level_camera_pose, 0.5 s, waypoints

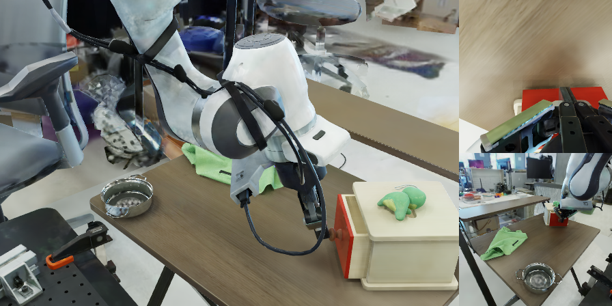R 150 584 735, 32 95 0, 2 -1 100, 0. Camera 649, 0 51 86, 100 0 0
R537646434532595500502499600000

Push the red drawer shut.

R547649436531595500500500600000
